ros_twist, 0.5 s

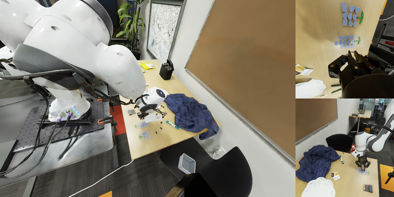R 423 -136 67, -23 16 -96, -97 4 24, 21. Camera 250 -507 754, 33 61 -73, 92 -37 10

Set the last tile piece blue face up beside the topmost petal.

twist: {linear: {x: 0.028, y: -0.101, z: -0.001}, angular: {x: 0.40, y: -0.12, z: -0.12}}
gripper: {position: 0.000}
